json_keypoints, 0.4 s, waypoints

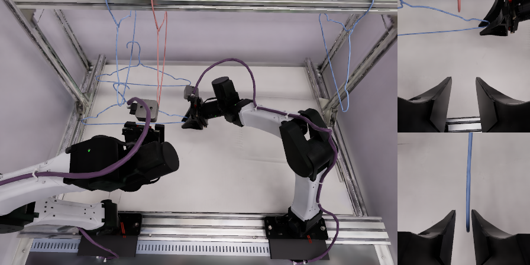R 336 74 130, -4 94 -34, 100 2 -7, 24. L 168 141 304, 87 -5 -50, -7 -100 -2, 35. Camera -115 14 853, 49 1 -87, 2 -100 0
{"right": {"points": [340.9, -39.0, 170.6, 313.7, 73.2, 131.1, 357.9, 74.1, 128.1]}, "left": {"points": [64.4, 146.7, 364.0, 166.3, 112.9, 303.7, 170.2, 168.2, 304.7]}}

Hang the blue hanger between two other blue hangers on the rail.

{"right": {"points": [341.2, -37.6, 174.5, 330.2, 75.1, 133.5, 350.2, 74.9, 132.6]}, "left": {"points": [64.8, 147.6, 364.0, 166.5, 113.0, 303.5, 170.7, 169.1, 304.6]}}
